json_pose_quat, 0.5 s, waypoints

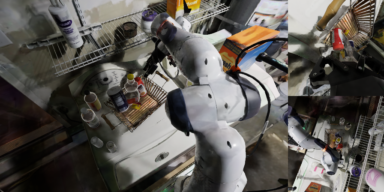R 613 -92 191, 3 63 -77, -84 44 33, 75. Camera 123 195 825, 47 -27 -84, -50 -87 0
{"arm": {"position": [0.613, -0.092, 0.191], "rotation": [0.173, -0.443, 0.831, 0.289], "gripper": 0.075}}

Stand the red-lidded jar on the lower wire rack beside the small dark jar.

{"arm": {"position": [0.635, -0.089, 0.189], "rotation": [0.190, -0.474, 0.808, 0.295], "gripper": 0.076}}
